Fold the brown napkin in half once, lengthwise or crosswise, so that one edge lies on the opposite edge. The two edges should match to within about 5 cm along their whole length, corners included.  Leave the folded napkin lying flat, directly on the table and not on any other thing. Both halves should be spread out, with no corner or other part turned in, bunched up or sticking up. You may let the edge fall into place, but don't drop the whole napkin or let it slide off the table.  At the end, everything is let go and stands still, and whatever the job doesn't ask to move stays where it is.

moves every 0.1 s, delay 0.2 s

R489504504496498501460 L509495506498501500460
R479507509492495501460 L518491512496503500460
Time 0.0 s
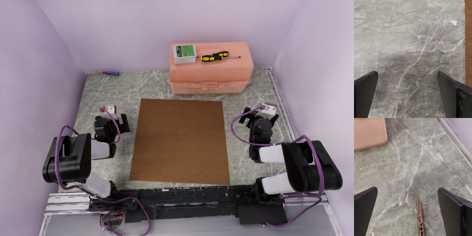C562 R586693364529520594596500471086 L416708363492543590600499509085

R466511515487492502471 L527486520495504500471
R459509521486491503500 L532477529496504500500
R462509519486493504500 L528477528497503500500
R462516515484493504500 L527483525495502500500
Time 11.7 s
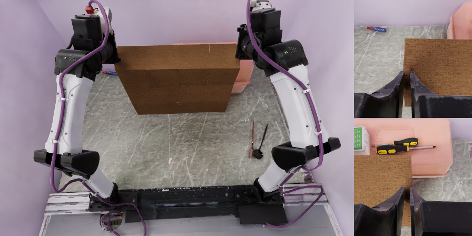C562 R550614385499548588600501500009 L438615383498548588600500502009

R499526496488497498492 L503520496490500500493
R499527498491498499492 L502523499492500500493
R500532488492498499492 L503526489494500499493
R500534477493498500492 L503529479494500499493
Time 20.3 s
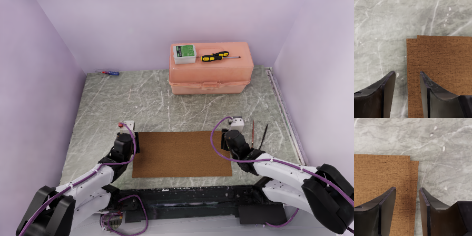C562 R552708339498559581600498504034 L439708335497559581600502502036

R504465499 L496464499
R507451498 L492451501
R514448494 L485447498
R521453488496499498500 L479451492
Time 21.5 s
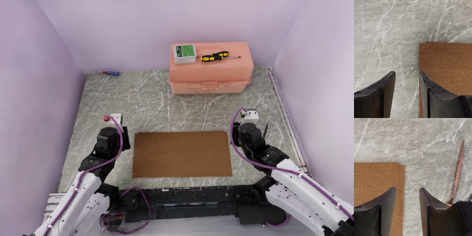C562 R559688337499558582600499501034 L433689332497559581600500504036

R498495502 L501494504
R499496502 L500497502
hold
hold
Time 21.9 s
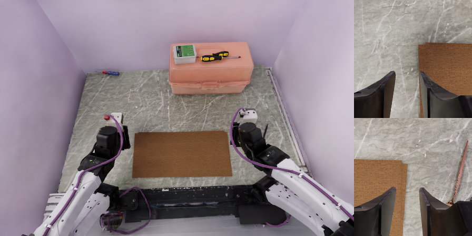C562 R558687336497558581600499505034 L433688333498558581600501502036

hold
hold
hold
hold
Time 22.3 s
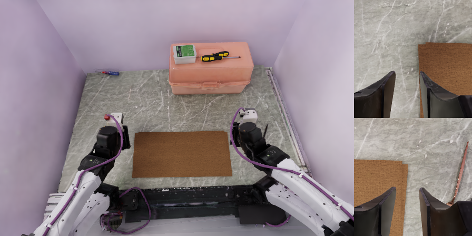C562 R557687336496558581600499505034 L433688333498558581600501502036

hold
hold
hold
hold
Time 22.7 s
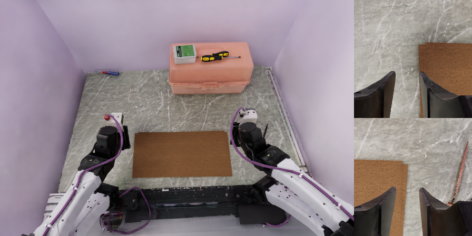C562 R557687336496558581600499505034 L433688333497558581600501502036

hold
hold
hold
hold
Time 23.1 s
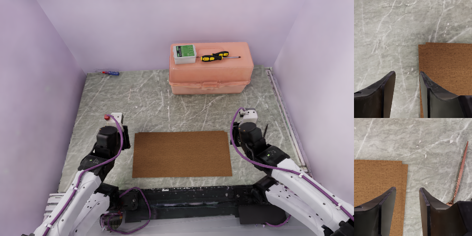C562 R557687336496558581600499505034 L433688333497558581600501502036

done
